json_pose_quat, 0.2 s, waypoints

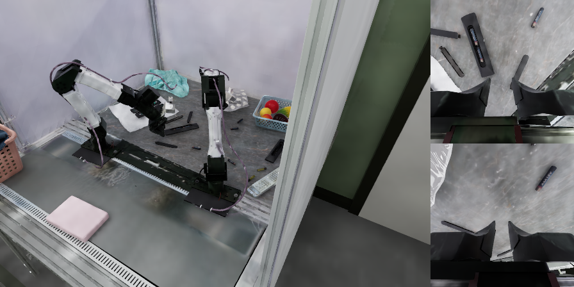R 401 -94 48, 17 -14 -98, -55 -84 3, 30. L 196 74 60, 39 -51 -77, -86 -51 -9, 56. Camera -712 -644 902, 70 33 -64, 43 -90 0
{"right": {"position": [0.401, -0.094, 0.048], "rotation": [0.043, 0.953, -0.284, 0.101], "gripper": 0.030}, "left": {"position": [0.196, 0.074, 0.060], "rotation": [0.131, 0.809, -0.477, 0.317], "gripper": 0.056}}

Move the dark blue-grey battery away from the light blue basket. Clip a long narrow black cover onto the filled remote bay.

{"right": {"position": [0.434, -0.120, 0.080], "rotation": [0.018, 0.957, -0.252, 0.142], "gripper": 0.031}, "left": {"position": [0.191, 0.057, 0.071], "rotation": [0.099, 0.800, -0.533, 0.256], "gripper": 0.038}}
